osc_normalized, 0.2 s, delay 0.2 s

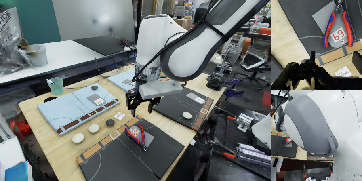R 480 252 109, 0 2 -100, 58 81 2, 68. Camera 308 608 481, 42 -71 -56, -83 -55 7

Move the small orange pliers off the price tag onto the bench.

[0.002, 0.000, 0.000, 0.000, 0.000, 0.000, -0.53]
